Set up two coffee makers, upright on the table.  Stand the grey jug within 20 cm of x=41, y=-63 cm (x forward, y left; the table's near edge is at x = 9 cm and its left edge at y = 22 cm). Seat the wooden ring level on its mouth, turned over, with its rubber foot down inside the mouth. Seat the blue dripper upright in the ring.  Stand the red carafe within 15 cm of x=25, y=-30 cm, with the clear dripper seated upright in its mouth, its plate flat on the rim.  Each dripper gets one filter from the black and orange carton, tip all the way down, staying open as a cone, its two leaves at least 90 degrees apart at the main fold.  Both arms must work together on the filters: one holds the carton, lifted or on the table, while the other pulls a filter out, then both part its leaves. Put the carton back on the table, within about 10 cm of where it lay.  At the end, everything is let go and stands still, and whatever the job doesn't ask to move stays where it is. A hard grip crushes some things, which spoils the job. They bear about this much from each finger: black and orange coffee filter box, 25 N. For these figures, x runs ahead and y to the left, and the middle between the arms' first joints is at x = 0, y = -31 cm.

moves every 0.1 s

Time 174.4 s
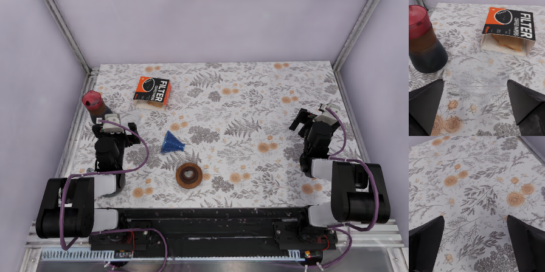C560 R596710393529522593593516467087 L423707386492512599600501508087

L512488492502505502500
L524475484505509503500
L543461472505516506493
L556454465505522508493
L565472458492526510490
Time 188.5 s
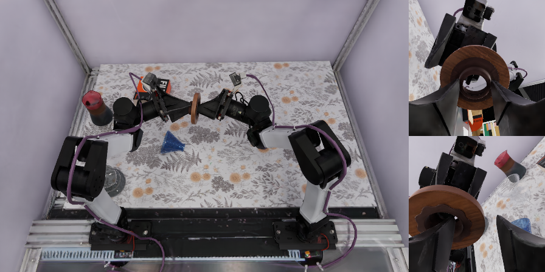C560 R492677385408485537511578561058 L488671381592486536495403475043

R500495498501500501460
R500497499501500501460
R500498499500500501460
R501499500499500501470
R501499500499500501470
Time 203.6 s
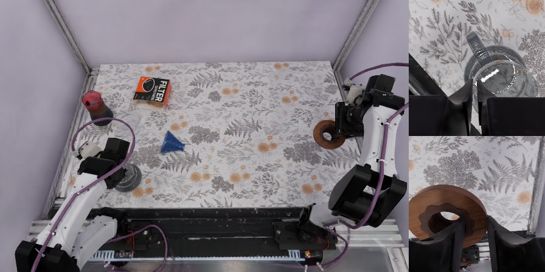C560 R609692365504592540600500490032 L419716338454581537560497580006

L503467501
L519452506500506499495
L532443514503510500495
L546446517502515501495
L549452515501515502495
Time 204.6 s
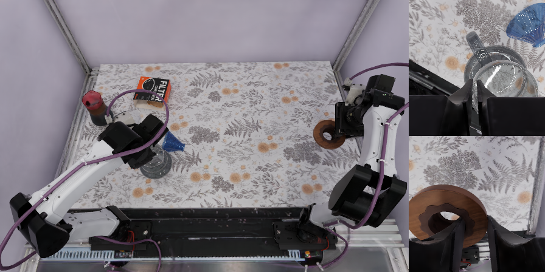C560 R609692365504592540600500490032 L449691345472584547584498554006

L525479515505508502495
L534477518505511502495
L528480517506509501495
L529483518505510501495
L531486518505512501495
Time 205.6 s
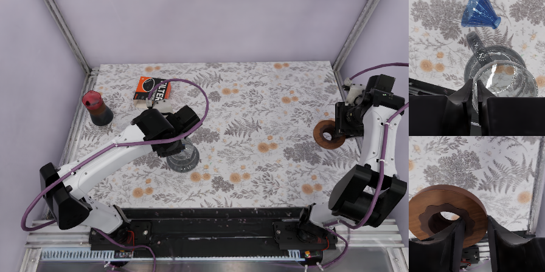C560 R609692365504592540600500490031 L473687352485584552596500527006

L539489521506513498495
L540488521506513497495
L542486522506514497495
L549486524506516496495
L541487521506513496495
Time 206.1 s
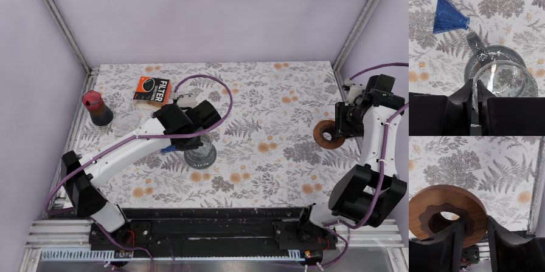C560 R609692365504592540600500490031 L488687356495584554600500510006

L541489520506514496495
L542488520506515497495
L550488523507517496495
L543488521507513496495
L543491520506514496495
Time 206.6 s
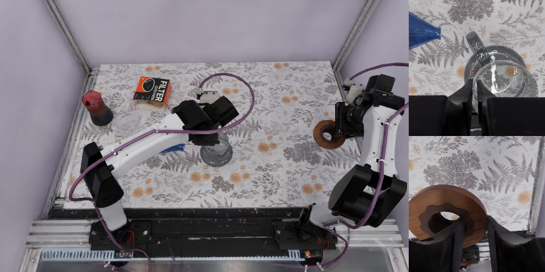C560 R609692365504592540600500490031 L501689360504585553600500493006

L544492520506514496495
L551493523506516495495
L543493520506513494495
L542496519506514494495
L543497519506514495495
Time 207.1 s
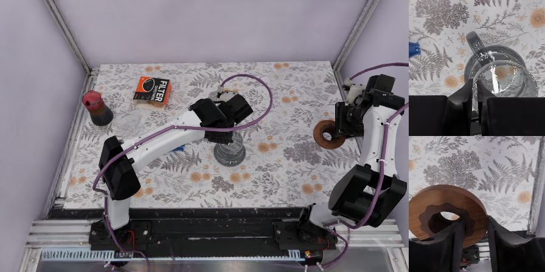C560 R609692365504592540600500490031 L514693364512585551597500477006

L550499522507516494495
L544497520507513494495
L543501519506513494495
L542501519506513494495
L549503523507514492495
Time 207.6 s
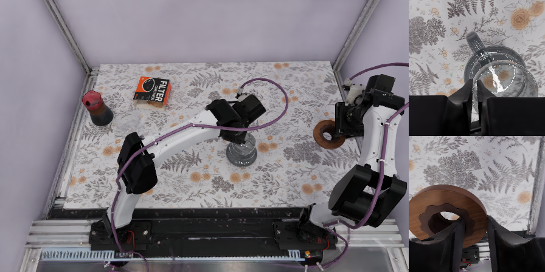C560 R609692365504592540600500490031 L525699367519586548593500463006

L542500520507512492495
L542502519506512493495
L544501519506513493495
L549501521507514492495
L541500518507512492495
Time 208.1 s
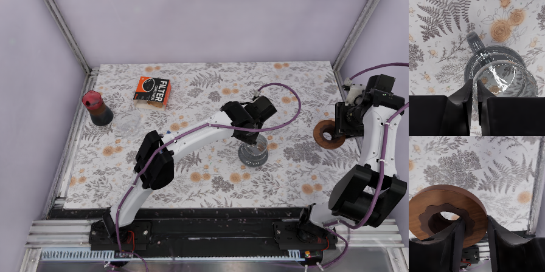C560 R609692365504592540600500490031 L538708371527586544586499449006

L533503515506509493495
L526502513506507493495
L525499515507505492495
L524498515507505492495
L522498514507504492495
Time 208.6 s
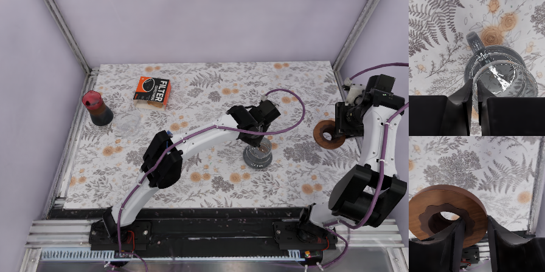C560 R609692365504592540600500490031 L543714372531585542582498443006

L518496512506503493495
L515498511505502494495
L512500510505501495495
L511503509504501496495
L509505509504501496495
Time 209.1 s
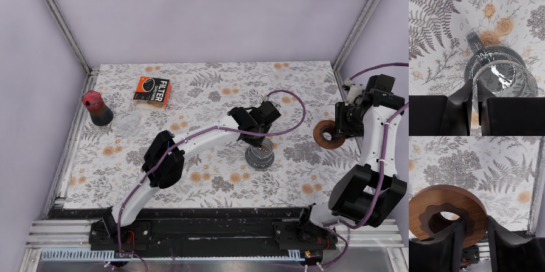C560 R609692365504592540600500490031 L545716373533585542581497442006

L510505509504501496495
L510501509505501495495
L507501508504500497495
L505501507503500498495
L503501505503500499495
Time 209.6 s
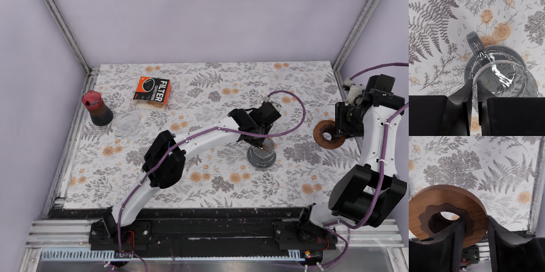C560 R609692365504592540600500490031 L547717374536583543581496441006

L503500506503500499495
L503501505503500499495
L502500505
L502500505
L500501504
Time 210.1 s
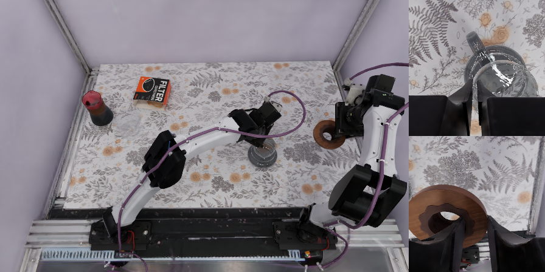C560 R609692365504592540600500490031 L548717375537582544580496441006

L499501503
L499500503
L498501501
L498501501
L498501501
L498501501
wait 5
L499501500500500500525
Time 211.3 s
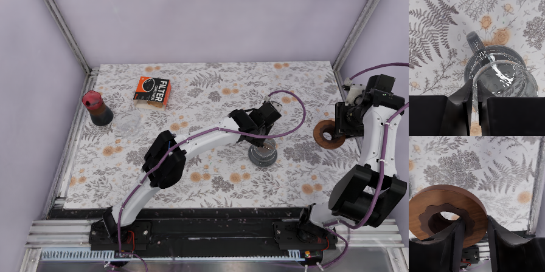C560 R609692365504592540600500490031 L548717375537581545581496441007

L499500500499500500525
R479503502499501501490 L499485500499500500522
R459506504497502501490 L500467499
R434509505495503502490 L501448498
R422512503493506502490 L502435498
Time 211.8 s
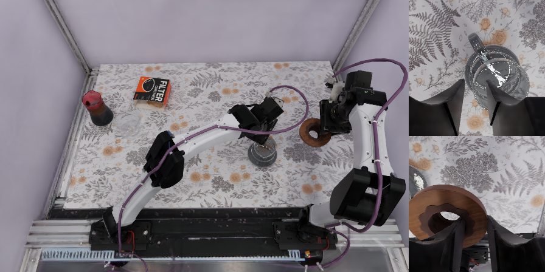C560 R594692368502592538600500495031 L549708376537581546581496441030

R420514501492511502490 L475450497499499494500
R422516499491514502490 L447473494498498491500
R431518498489515502490 L420493491496497488500
R439518500489515501490 L425474503501495476500
R465510502493514499490 L444454514508495464500
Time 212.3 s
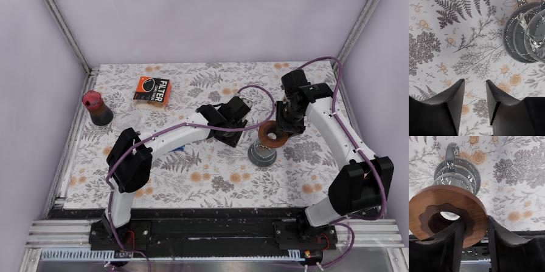C560 R562697369500596530600503491031 L519709372534584542585492448030

R486505501496512499490 L451452513510497462500
R503502499498510498490 L451460509509499464500
R508501498498507497490 L448467507508500467500
R508501498498505497490 L444472505507501468500
R507501498498504498490 L443472503507502469500
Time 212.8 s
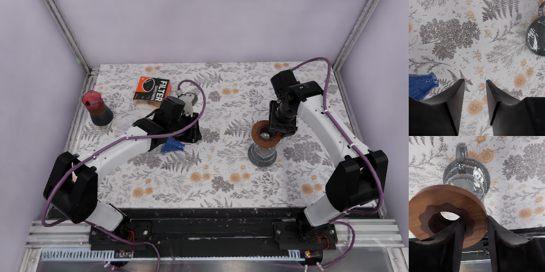C560 R559697369503596528599502484031 L489704374552568552585466460030

R506501499498502498490 L443471501508503470500
R504502500 L443472499508504471500
R502502500 L443478497508505472500
R500502500 L443485494508506473500
L462502493508509478500
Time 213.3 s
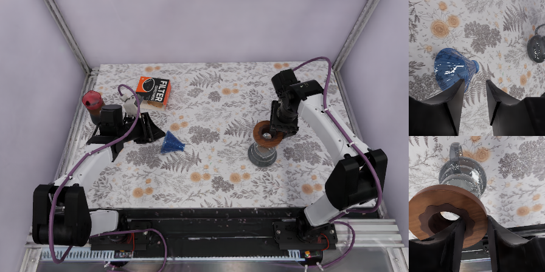C560 R560697369505596527598500482031 L460704376560552561578445470030

L481514491509511483500
L502508493509514489500
L510498495509513492500
L510484500510510494500
L508482501510508495500
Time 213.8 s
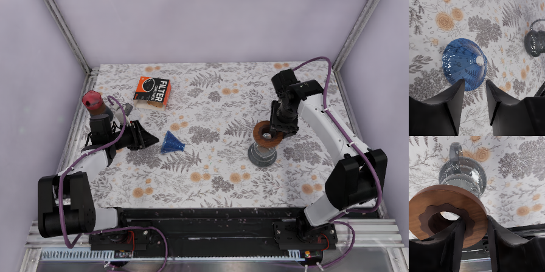C560 R560697369505596527598500482031 L454710374569542559569437465030

L506486499507506496500
L506488498505506496500
L505491497504505497500
L504493497503504498500
L502495498502502499500
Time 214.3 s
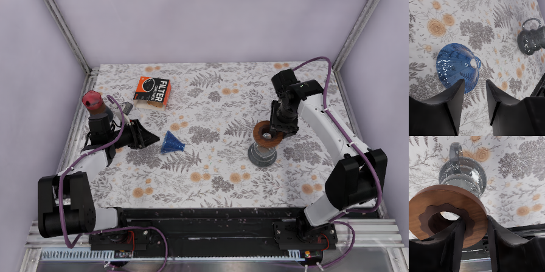C560 R560697369505596527598500482031 L455708374572538558566437459030

L501497499
hold
hold
hold
hold
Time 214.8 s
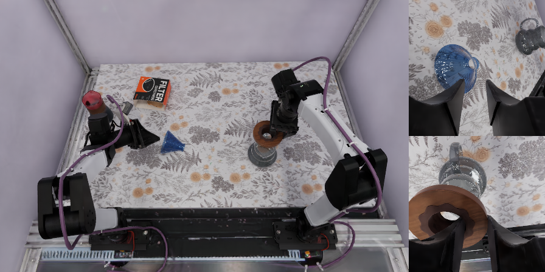C560 R560697369505596527598500482031 L455707374573536558565437457030

hold
R501512499502500501490 L509510503499500500500
R502522498503500502490 L518518506
R502524497503500502490 L517518507499500500500
R502524497504500503490 L518520509
R499517501507500504490 L514515512
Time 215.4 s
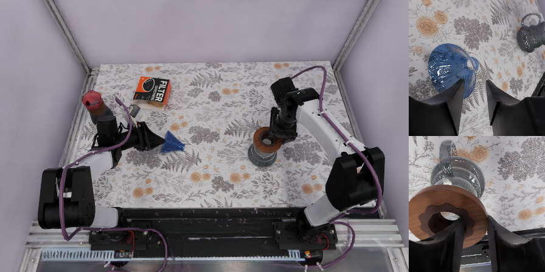C560 R561705367505597525598499481031 L460711374575537555564437456030

R499514502507499504490 L513513511500498500500
R498512501506499503490 L512513509
R498509502505499503490 L510512509
R498508501504499503490 L509511508500497500500
R498506500503499502490 L509510507499497500500
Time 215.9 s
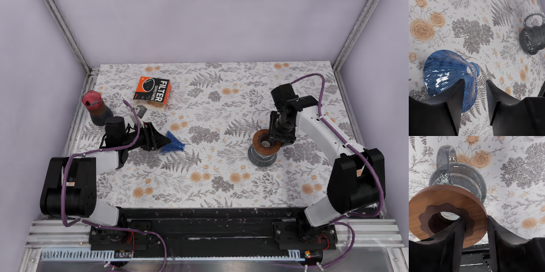C560 R562710368504596528598502481031 L465716376575536555563437455030

R498506499503499502490 L505508506499497500500
R499508498503499502490 L503505506499497500500
R499511497 L501505505499497500500
R499509497 L501505504498498500500
R499506497 L501506503497498500500
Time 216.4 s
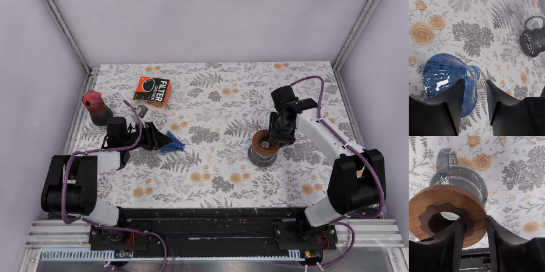C560 R561712368503595530598503482031 L465716377575535556564438455030

R499507497 L501506502497498500500
R499507497 L501505502
R499507497 L501502502
R499506497
R499507497
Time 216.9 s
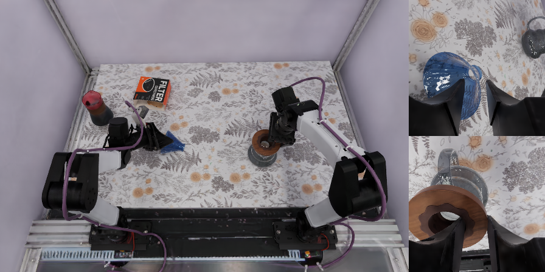C560 R561712368502595533598504482031 L466717378574537557564436457030

R499507497
R500507497
R500507498
R501507498
R500507497
R500507497
R500507497
R500507497497500500522 L500499500500500500470
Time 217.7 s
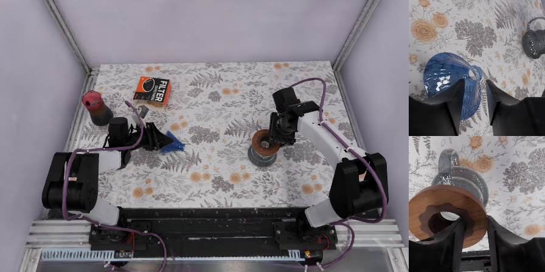C560 R561712368502594533598505482031 L466717378574537557565436458025

R500507497497500500522 L500499500500500500470
R500507497497500500521 L500499500500500500482
R500503498 L498502500
L498502500
R500497500 L498502500
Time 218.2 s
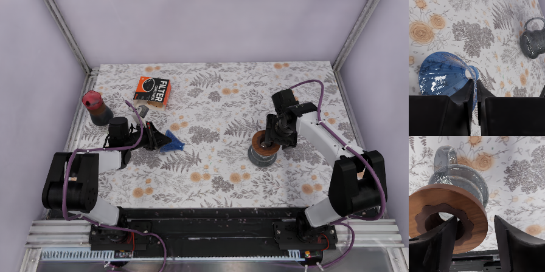C560 R561714368502595531598504482052 L466717378574535557563436457005

R500497501 L498502500
R500497500 L499502500
R500497500 L499502500
R500481500 L500486499
R500465500 L501471499500501501496
R502448500501500500500 L519459494507508506496
R505440498502501500500 L540450492515518509496
R527442489506503501500 L560451488523526513496
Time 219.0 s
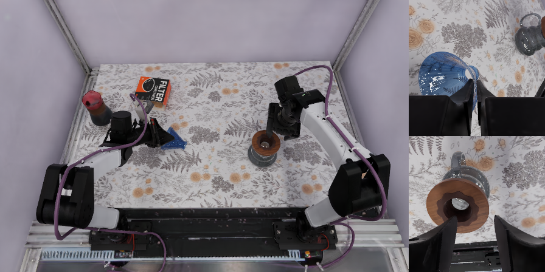C560 R561700371501594534598506482052 L472708376576539552565443449005

R548444482512504502500 L566457485525529515496
R564445478517505503500 L565464485527529516496
R567443479522504503500 L564464487528529516496
R562447482522501503495 L564463489530529516496
R558452486521499503495 L565465490529529516496
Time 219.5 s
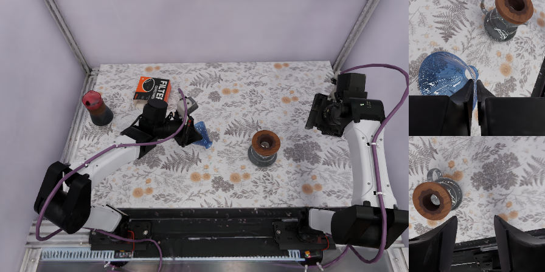C560 R588679364504584554594516469050 L499696368584544532545476414005

R551455491520497503495 L565469489529529517496
R543454494521496503500 L564470489528530517496
R521466498516493501500 L564470489528530517496
R503477501511491500500 L563470488528530517496
R490487503507490500500 L563471486528530517496
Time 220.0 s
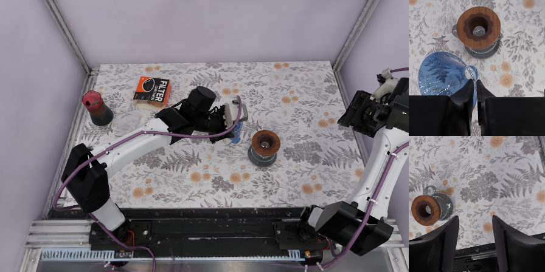C560 R604669362503574567592524469047 L526685363582556515509513401005

R491490502505493500500 L562472485528531518496
R494490502505495499500 L561474485528531518496
R496491501504497499500 L559476485527531519496
R497491501504498499500 L542497487521524515496
R498492501503499499500 L525517490515518512496
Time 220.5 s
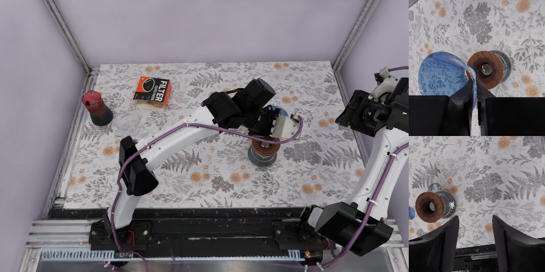C560 R602667362500572569593525474047 L552676357573568506469541414005

R499494500 L503536494507510509496
R500497501 L502535500504505504496
L504524504503502500496
R501502501 L509502504503501494496
R501502501 L514482506504501490496
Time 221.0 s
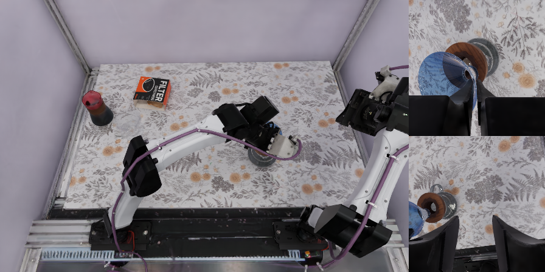C560 R602666362500571570593525475047 L549691355562578503458536417005

L514479506504501489496
L512481504503501491496
L511482504503501491496
L510483502502501492496
L507485501501501493496
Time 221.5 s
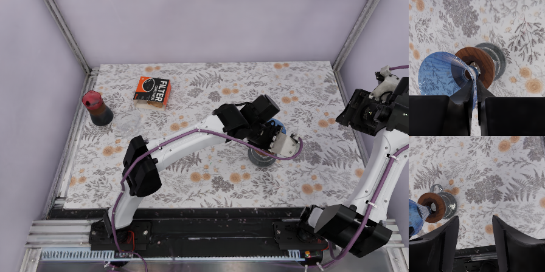C560 R602666362500571570593525475047 L552689356566575505460541418005

L505487499501501495496
L502490498500501496496
L500493498
L499496498
hold
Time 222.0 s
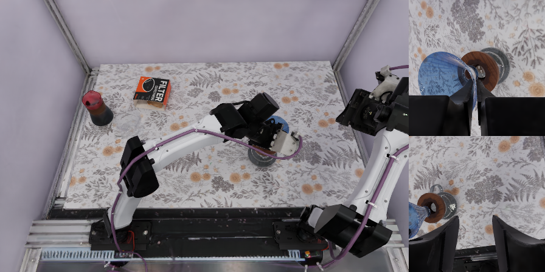C560 R602666362500571571593525475047 L553685356570571505461544419005

L499503500
L499504500
L499504501
L499503501
L499502501
L499502501
L499502501
L499502501
L499502501
L500502500
hold
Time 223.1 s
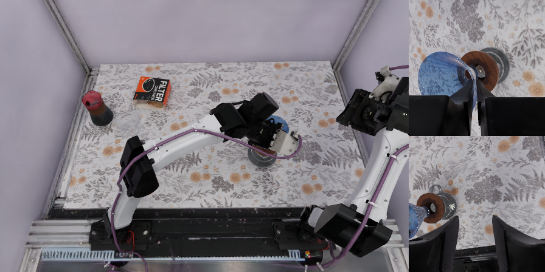C560 R602666362500571570593525475047 L553686356570571505461544419005

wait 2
L499508503498500503496
L498514505497500506496
L498514505497500505496
L500512505498500504496
L501517502498500503496
L502520500
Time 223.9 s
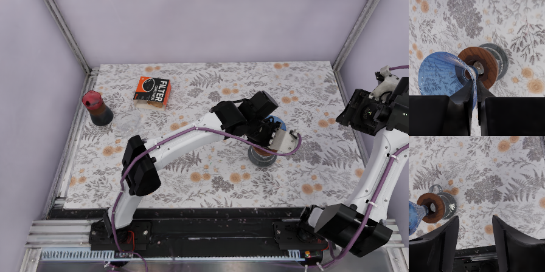C560 R602666362500571570593525475047 L552687358568573504460541418005

L503525500
L503528500
L504521501
L506514502
L504516501
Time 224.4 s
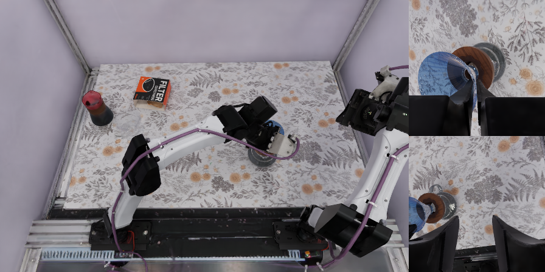C560 R602666362500571570593525475047 L551694357566575503459539418005

L504515501
L504514501
L504513501
L503514500
L503510500
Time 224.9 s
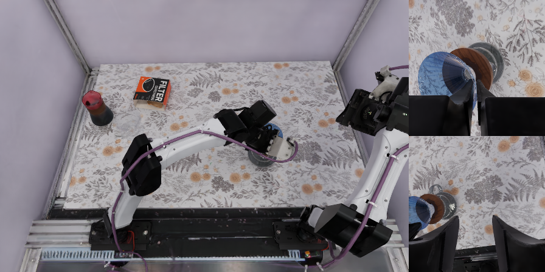C560 R602666362500571570593525475047 L551698357566575503459539417005

L504505500
L504502500
L503502500
L503502500
L503502500
L503502500
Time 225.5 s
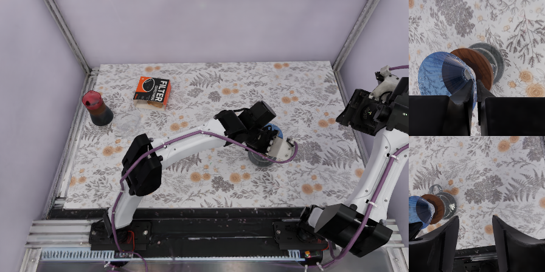C560 R602666362500571570593525475047 L552699358566575503459539418005

L502502500
L502502500
L501502499
L501502499
L501502499
L500502500
L500502500
L500502500
L500502499
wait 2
L500502500500501501524
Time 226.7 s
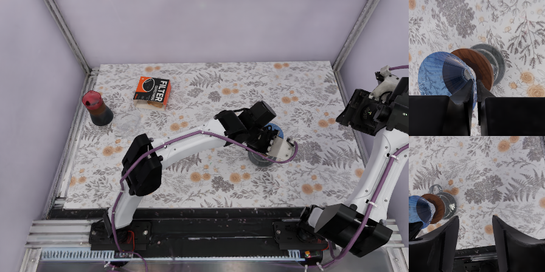C560 R602666362500571570593525475047 L552698358567574503460540418006

L500502500500501500524
L500502500500500501521
L499502500
L498503499
L498503501
L498503500
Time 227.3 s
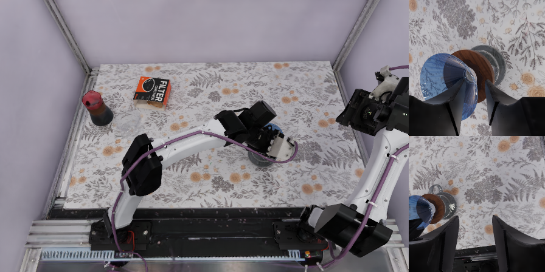C560 R602666362500571570593525475047 L553698358567574503460540418028

L496488494
L494472487
L489455482500498500500
L485443479500497499500
L459453493498486499500
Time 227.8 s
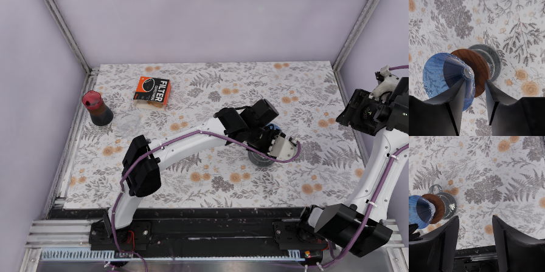C560 R602666362500571570593525475047 L551693354565576502459538417028

L436460511497475497500
L416472528495467497500
L411482541495462496500
L416489547495460495500
L419495544495460495500
